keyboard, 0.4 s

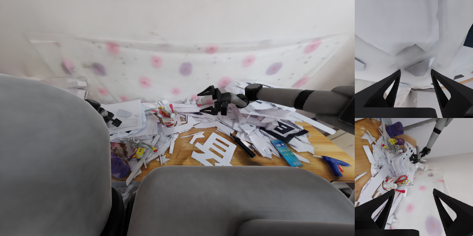R 121 306 408, -96 27 4, -26 -95 17, 89. L -494 515 448, -41 90 15, -22 7 -97, 70. Base. Camera 588, 0 71 70, 100 -1 0

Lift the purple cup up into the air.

R> r1 L> d3 r17 w5 i1 e1
